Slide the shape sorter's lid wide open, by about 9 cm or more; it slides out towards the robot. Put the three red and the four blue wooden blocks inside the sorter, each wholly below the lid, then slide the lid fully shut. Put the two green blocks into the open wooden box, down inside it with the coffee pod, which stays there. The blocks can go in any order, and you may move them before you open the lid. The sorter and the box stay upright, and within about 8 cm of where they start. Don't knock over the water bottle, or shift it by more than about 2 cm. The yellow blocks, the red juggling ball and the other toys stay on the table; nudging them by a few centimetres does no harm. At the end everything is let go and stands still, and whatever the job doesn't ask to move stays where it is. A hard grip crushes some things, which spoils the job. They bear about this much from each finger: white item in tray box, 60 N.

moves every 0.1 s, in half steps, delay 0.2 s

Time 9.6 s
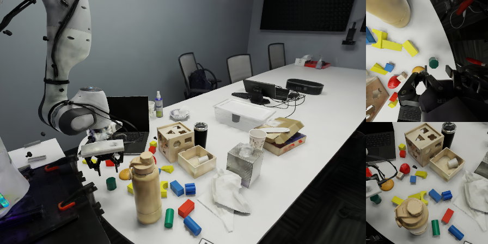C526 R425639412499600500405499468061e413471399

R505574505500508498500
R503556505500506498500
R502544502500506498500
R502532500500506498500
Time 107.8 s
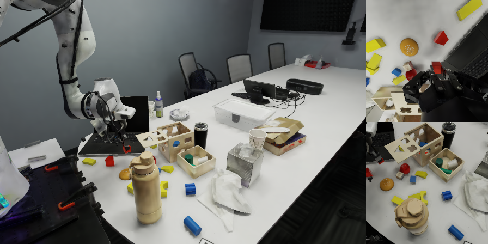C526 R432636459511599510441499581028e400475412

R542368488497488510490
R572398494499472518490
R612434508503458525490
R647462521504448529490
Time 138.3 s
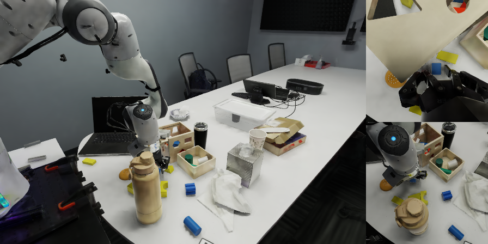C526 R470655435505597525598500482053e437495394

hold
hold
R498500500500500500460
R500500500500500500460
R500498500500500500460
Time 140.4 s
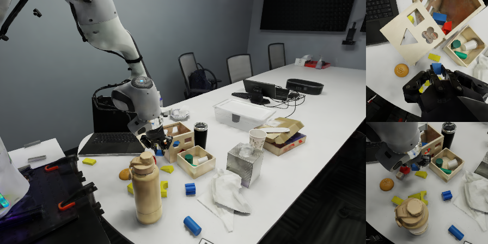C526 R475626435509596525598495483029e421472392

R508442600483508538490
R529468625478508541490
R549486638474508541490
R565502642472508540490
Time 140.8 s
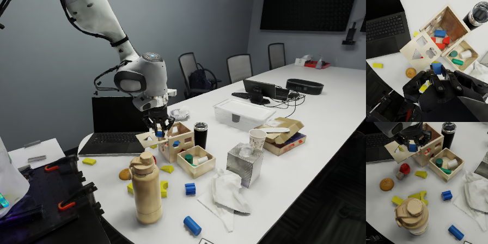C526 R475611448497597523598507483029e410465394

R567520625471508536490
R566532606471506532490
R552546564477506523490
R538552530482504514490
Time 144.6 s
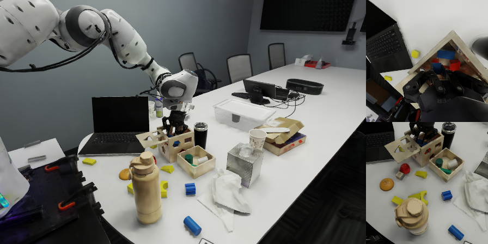C526 R483636478471596504593529477029e424506414

R512540514508504499490
R507528509506504499490
R503518507506504499490
R501508504508504499490
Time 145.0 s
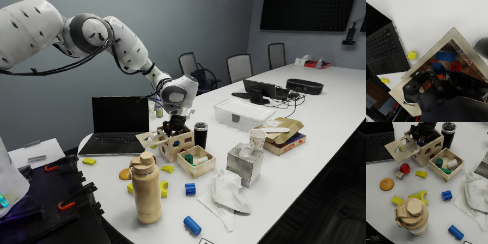C526 R484641478471596504593529476029e425510415

R500502502508504499490
R500500502508504499490
R500500500506504499490
R498500500506504499514
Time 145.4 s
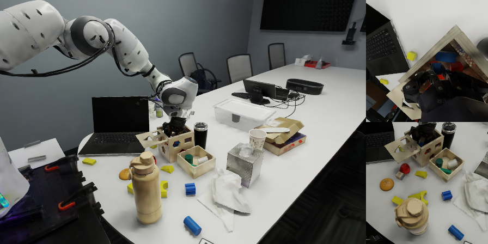C526 R484643478471596504593529476029e425511415

R498500500506504499509
R498500500506504499509
R498500500506504499500
R498498498506502499500
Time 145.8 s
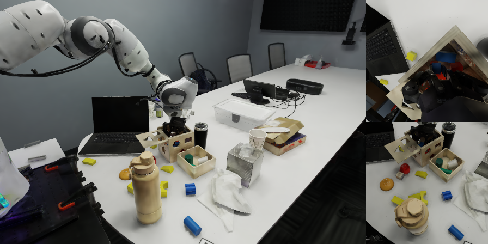C526 R484643478471596505593529476036e425511415

R498494498
R496490497
R496488497
R498490500
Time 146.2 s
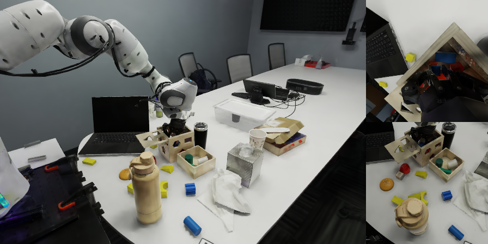C526 R484644478472596507592529474038e425511415

R498494500
hold
hold
R500506500
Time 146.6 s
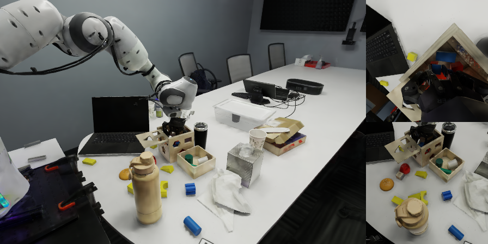C526 R483642478472596508592529475038e425509414

R502504500
R504504501
R504504501
R504504501
R504504503
R504504503
R502504502
R502504502
R504504503
R502504502
R504504503
R504504503
R504502503
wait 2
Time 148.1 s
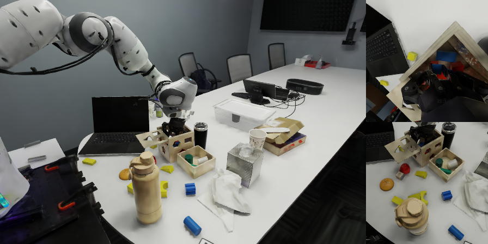C526 R483643478472596508592529476038e425509414

hold
hold
hold
hold
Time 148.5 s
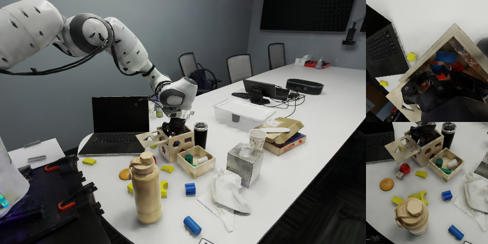C526 R483643478472596508593529476038e425509414

hold
R495486493
R490474488
R490452488
R490428488
R497404477
R503390464
R508372443
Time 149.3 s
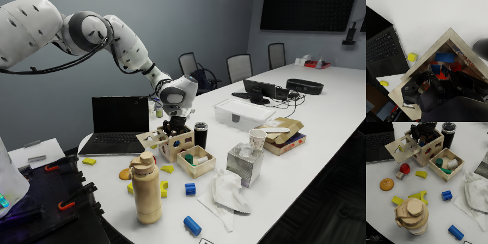C526 R485640479473596509593529476038e425507414

R509364424495498505500
R507366410495496505500
R504370402495496505500
R504396385495488503516
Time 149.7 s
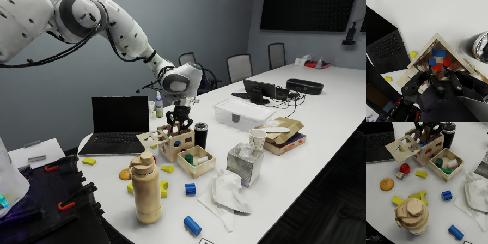C526 R491624475474596510593528475038e424498411

R504422371498478500516
R507466348499466496514
R510498330501456492505
R515520320502450488500
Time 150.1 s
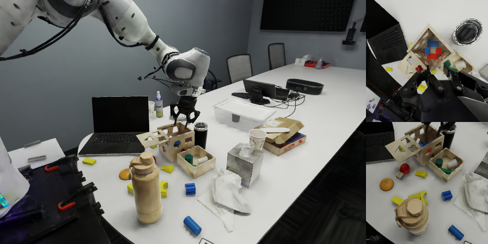C526 R497611461475596509594526480051e424487404

R520530319504448486500
R517530321504448486500
R517526325504448484500
R515522326506448485500
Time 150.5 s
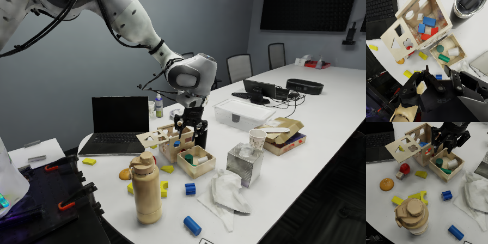C526 R504616436479598505598521502054e427483397

R512520330508450487500
R510520332510450489500
R509520334512450490500
R509522338511450492500
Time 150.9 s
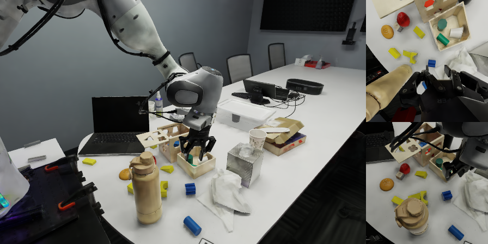C526 R511623409485599503596513526054e432481389

R509522340511452492500
R508526344512452490500
R510530346512452490500
R482544386509462491500
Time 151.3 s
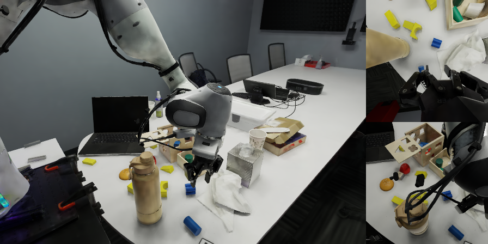C526 R515628382489599506587507548054e438482377

R458554427505472495500
R445550474503482496500
R445542504500488498500
R462522515500494498500
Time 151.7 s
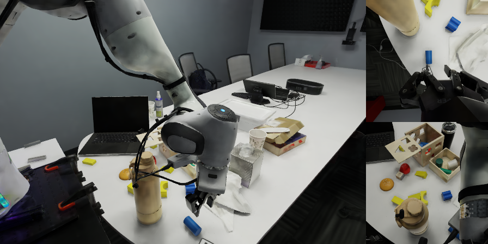C526 R514635362492599509579501562054e442484365

R474506512
R485494506
R490492503
R488492502
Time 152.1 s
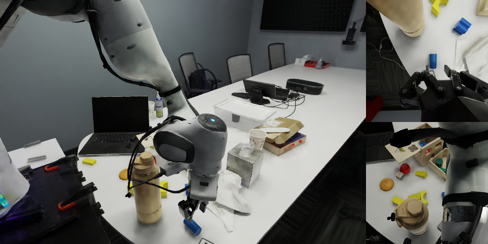C526 R510640363491599509577501564054e443485364

R488492502
R488490502
R489490505
R493488505
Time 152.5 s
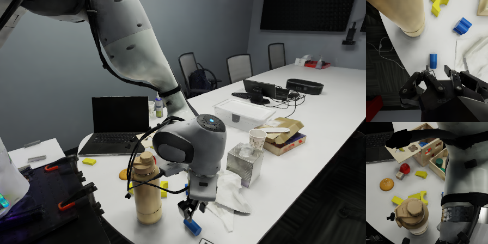C526 R510640363492599509577500564054e443485364

R495490503
R498492502
hold
hold
